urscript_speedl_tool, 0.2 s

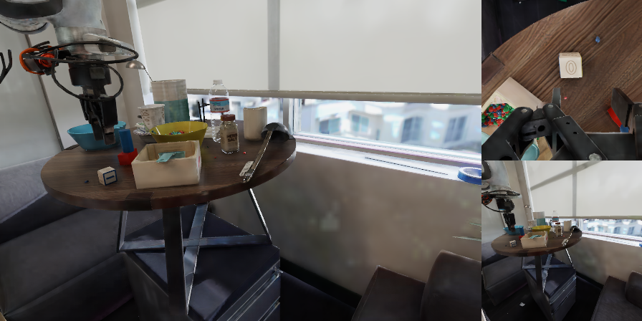R -313 142 549, -1 100 -2, -73 0 68, 56. Camera 240, -2 36 93, 100 5 0

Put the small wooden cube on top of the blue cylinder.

speedl(in_tool([0.018, -0.017, 0.010, 0.01, -0.02, -0.06]), a=5)
rq_move(93)
